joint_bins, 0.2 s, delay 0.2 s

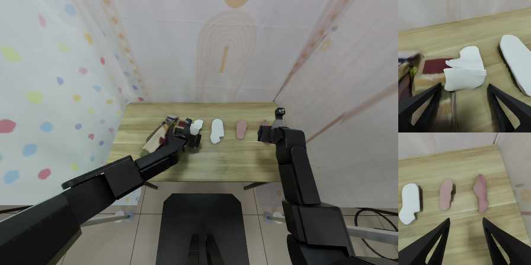R joints 2 11 -1 -104 -8 -10 68, 506 -281 125, 55 -8 -83, -14 -99 1, 61. L joints 22 -20 -64 76 42 30 -18, 563 71 22, 72 -25 -65, -33 -94 0, 91. Torso joints 20. Base. Camera 220 23 629, 50 0 -87, 1 -100 0

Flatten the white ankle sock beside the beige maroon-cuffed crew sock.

128 128 128 128 128 128 128 158 128 128 129 127 129 127 129 204 128 128 128 128
